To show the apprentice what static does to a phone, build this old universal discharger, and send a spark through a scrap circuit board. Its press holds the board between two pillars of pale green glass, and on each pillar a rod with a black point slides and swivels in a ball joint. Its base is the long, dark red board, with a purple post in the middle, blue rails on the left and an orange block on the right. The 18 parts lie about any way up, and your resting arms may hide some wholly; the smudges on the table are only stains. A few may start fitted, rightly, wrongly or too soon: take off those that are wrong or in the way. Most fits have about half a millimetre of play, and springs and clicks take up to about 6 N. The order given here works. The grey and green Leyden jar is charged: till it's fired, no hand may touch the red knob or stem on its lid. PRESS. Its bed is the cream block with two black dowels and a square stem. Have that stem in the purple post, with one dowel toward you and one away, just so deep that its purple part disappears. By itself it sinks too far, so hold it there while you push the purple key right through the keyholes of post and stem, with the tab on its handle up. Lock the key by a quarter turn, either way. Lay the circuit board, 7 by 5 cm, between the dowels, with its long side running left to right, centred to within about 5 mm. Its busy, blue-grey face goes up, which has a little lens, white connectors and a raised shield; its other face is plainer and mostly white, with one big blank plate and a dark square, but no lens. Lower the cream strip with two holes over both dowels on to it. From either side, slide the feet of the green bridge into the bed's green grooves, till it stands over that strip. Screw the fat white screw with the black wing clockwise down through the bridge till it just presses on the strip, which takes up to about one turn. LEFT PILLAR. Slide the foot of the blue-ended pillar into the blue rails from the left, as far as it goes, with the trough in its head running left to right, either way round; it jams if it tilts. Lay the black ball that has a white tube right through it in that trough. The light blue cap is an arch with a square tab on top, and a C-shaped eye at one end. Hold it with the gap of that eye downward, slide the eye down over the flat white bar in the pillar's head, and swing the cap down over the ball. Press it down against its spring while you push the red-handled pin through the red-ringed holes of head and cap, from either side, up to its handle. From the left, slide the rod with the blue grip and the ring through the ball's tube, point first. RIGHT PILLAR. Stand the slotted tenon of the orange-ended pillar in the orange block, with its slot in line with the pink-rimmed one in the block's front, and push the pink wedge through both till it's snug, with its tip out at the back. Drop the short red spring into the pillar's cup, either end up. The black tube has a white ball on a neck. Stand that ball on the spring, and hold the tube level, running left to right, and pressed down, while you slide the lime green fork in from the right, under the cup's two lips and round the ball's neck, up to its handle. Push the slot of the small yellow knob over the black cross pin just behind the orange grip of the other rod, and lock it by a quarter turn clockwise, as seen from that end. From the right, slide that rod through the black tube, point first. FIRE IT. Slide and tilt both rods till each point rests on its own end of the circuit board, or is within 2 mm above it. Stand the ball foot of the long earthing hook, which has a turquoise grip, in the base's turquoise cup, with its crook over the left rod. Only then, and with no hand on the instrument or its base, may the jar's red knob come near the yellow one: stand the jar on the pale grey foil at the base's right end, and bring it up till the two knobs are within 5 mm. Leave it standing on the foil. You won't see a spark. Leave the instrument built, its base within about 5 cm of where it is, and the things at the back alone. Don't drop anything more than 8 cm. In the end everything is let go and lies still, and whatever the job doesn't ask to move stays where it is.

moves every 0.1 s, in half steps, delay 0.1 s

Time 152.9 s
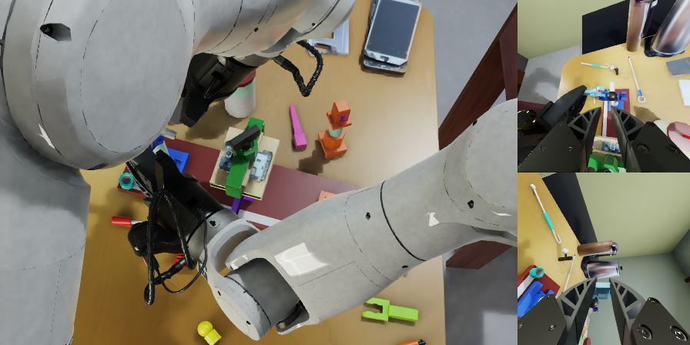C566 R457663332430511571503402519020e555598293 L470654339446584495522520596028e472552289

L457446472508488463500
L451474465507488465500
L447494465507488465500
L448520461505490466500
L453538463505490466500
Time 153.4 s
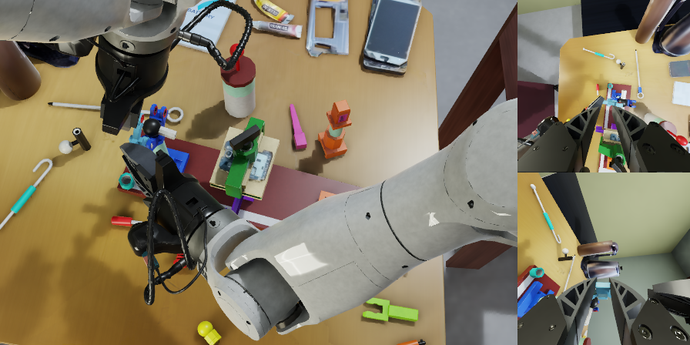C566 R457663332430511571503402519020e555598293 L459647332475597497517507598031e443538278

L467534471502492476500
L472540477502494482500
L476554482504496482500
L472562475502494482500
L476566478499496488500
